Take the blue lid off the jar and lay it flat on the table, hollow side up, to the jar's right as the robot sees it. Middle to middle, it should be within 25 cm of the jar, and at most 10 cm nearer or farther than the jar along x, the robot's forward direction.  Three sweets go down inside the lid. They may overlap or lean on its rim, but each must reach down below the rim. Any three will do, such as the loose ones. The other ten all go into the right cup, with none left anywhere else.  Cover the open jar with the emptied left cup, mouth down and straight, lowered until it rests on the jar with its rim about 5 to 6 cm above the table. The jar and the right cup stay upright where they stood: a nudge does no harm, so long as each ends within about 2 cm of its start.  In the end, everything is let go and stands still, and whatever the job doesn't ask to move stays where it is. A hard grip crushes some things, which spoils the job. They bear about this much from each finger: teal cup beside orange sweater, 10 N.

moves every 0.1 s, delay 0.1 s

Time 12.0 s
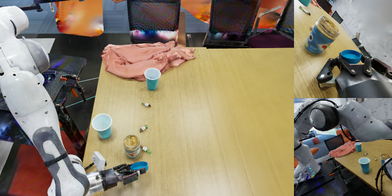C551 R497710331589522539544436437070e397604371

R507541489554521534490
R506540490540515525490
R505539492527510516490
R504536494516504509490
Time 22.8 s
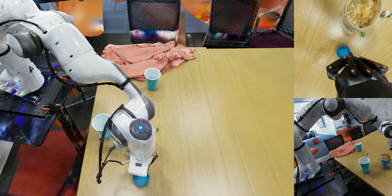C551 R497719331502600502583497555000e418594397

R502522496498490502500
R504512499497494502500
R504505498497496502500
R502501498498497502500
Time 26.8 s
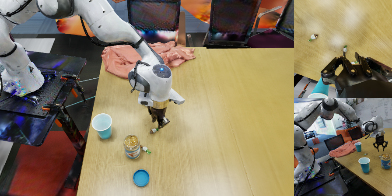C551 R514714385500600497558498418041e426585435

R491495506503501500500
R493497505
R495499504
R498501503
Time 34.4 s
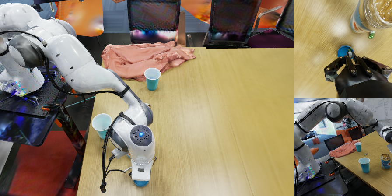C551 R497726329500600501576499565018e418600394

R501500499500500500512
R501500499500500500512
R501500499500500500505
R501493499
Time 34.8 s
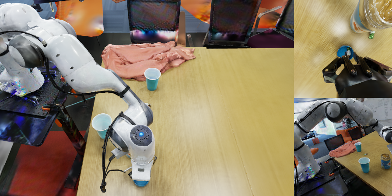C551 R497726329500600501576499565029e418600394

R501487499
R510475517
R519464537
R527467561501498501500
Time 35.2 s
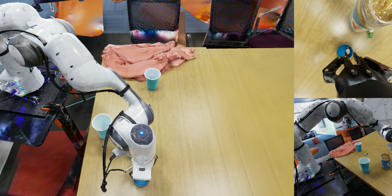C551 R499723330501600500576499566029e418599395

R528474578501497502500
R519483588501494503512
R510489590501493503512
R500490589500491503509
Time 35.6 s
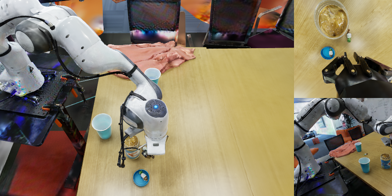C551 R511717351502600500572499570037e422592405

R494489587500491502500
R491488588500491501500
R490486590501491501500
R487486590501491501500
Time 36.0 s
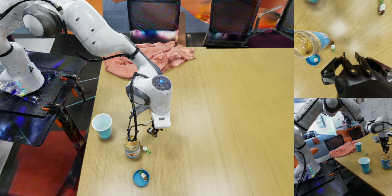C551 R515716378500600500563500577042e424585417

R486486590501490501500
R477486588501490500500
R469487586500490500500
R462489579500491500500
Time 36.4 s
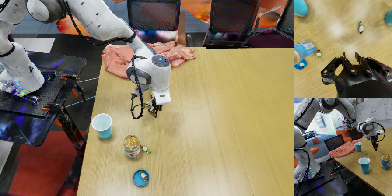C551 R514714405500600500554500584042e423577428

R459490573500491501500
R464494554500494501500
R470497538500497501500
R479497519
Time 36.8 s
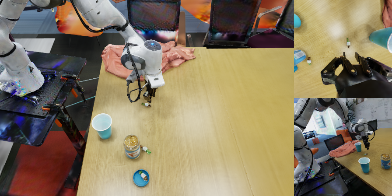C551 R506713426500600500546500589042e420571436

R485497508
R490495502
R492494502
R493494502
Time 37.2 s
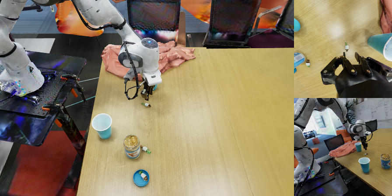C551 R504714429499600500545501589042e419569438

R493494502
R494495502
R495496502
R497498502
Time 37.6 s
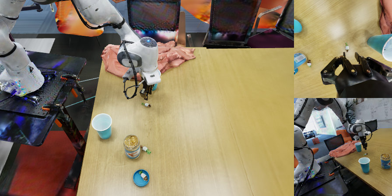C551 R502713429499600499545501589042e418568438

hold
hold
R501502500
R502502500
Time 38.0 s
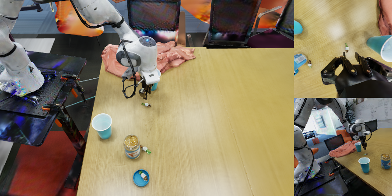C551 R502712429499600500546500589042e418567437

R502502500
R502502500
R502502500
R502502500
R502501500
R502501500
R502510499500496500500
R502519498500493500500
R501534498501489500500
R502547497501486500500
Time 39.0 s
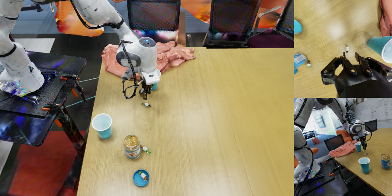C551 R501714430499600500543500590042e418568437

R504551497501488499500
R506551497500491499500
R507540498500494499500
R508529499500496500500
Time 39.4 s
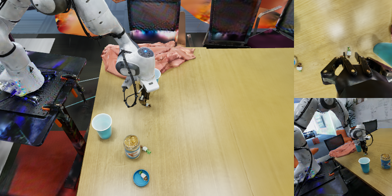C551 R500727429500600500535500594042e422576435

R509516499500497500500
R509508499
R508504498
R506503498
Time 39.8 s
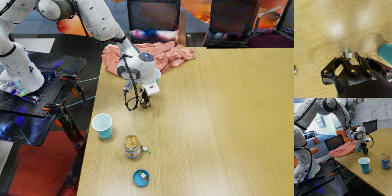C551 R501732429500600500534500594042e425580435

R504503498500497500460
R502503499500498500460
R501503499500499500461
R500502500500500501470
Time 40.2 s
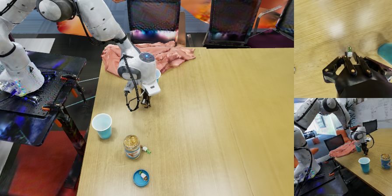C551 R502732429500600500532500595025e425581435

R500501500500500500479
R499501500500500501480
R499495500500500501480
R499489500
R507467490
R515446480
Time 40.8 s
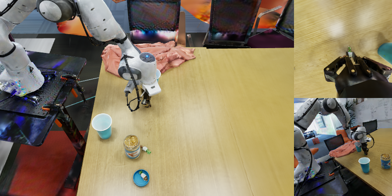C551 R503732429501600500531500595020e425581434

R523438459500502501490
R527438443500503501490
R515455427500507501490
R502474418501510501490
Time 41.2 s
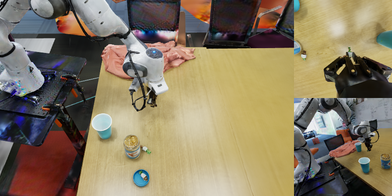C551 R511717417501600500533500594020e423576430

R492489415501513501490
R488496416501514501490
R490497418501515501490
R493498419501515501490
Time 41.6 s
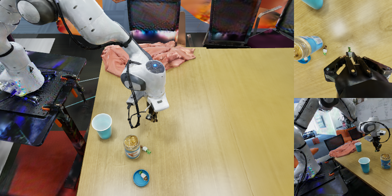C551 R509713389501600499545500589020e421576419

R495499419501515500490
R496500418501515500490
R497500417501515500490
R498500417501515500490
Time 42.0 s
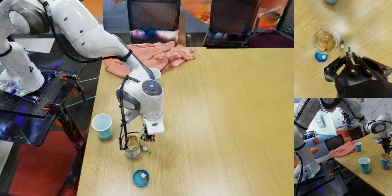C551 R505713362501600499558500581020e419581408

R495502417501515500490
R492505418501515499490
R481514431501514499490
R472521444501512499490
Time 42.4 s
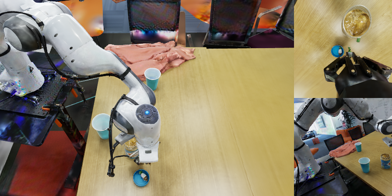C551 R501713336500600499570500572019e417589398

R475529464501508500490
R482532479501505500490
R495526490
R503520496
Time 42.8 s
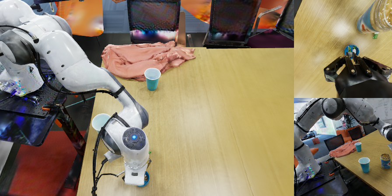C551 R491722324499600501575500566019e415595391

R508510497498501497490
R509503497498501497490
R509499497499501497490
R508497498
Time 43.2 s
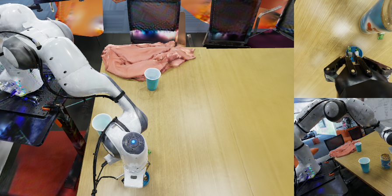C551 R490727324499600501576500565019e415599391

R508497498
R507497498
R505498499
R503499499
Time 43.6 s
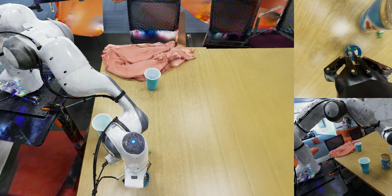C551 R491726323500600501576499565019e415599391

hold
hold
hold
hold
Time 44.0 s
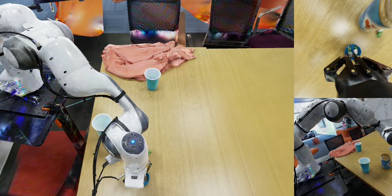C551 R492726323501600501576499565019e416599391

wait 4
R499500500499500501514
R499500500499500501510
R500500500500500500510
R500500501
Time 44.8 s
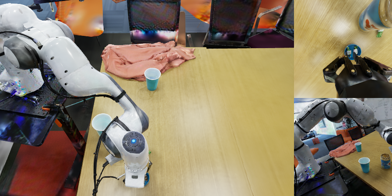C551 R492726323501600500576499565028e416599391

R499493500
R499486500
R515473510501498502500
R531459520501495504500
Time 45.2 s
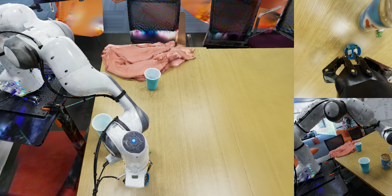C551 R493725323501600500576499565030e416599392

R540458542503486510512
R542463557503478516512
R527471568503473519509
R515479571503470520500
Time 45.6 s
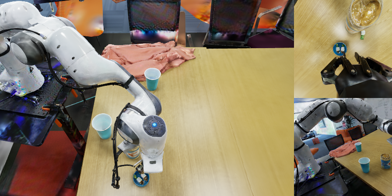C551 R504714336493600503565502576041e419599397

R491488563503469521500
R474492553503468521500
R470497535503473518500
R470498522503479515500
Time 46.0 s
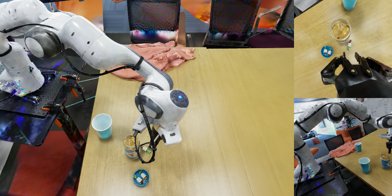C551 R506712358474597500537510592042e424600406

R475496509502487511500
R481493501501493507500
R485491498501496505500
R487491497500498504500
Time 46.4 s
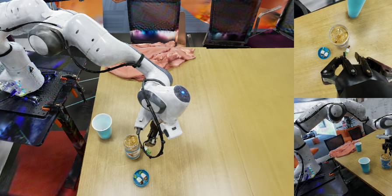C551 R502713362467594498524510597042e425600409

R488490498500499504500
R488490498500499504500
R490491499
R494492500
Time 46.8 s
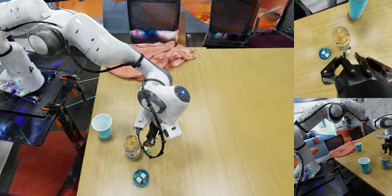C551 R500712361465594497522512597042e425599409

R496495501
R499498502
R500501502
R501502502
